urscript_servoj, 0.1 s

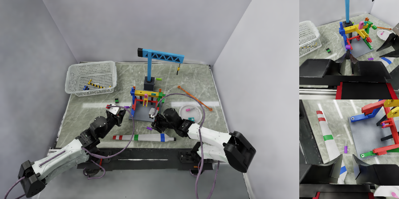R joints 48 66 27 1 -15 -13, 176 -51 79, 30 74 -60, 93 -36 3, 35. L joints -47 33 16 6 -16 -4, 221 134 171, 84 -50 -18, -51 -86 1, 14. Camera -150 -2 952, 50 -2 -86, 0 -100 2
servoj([0.8420, 1.1491, 0.4654, 0.0173, -0.2685, -0.2341]) # right
rq_move(151) # right
servoj([-0.8279, 0.5709, 0.2758, 0.1009, -0.2851, -0.0623]) # left
rq_move(215) # left

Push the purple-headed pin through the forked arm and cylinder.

servoj([0.8645, 1.2329, 0.5321, -0.0421, -0.2490, -0.2086]) # right
rq_move(147) # right
servoj([-0.8257, 0.5793, 0.2771, 0.1015, -0.2872, -0.0604]) # left
rq_move(255) # left
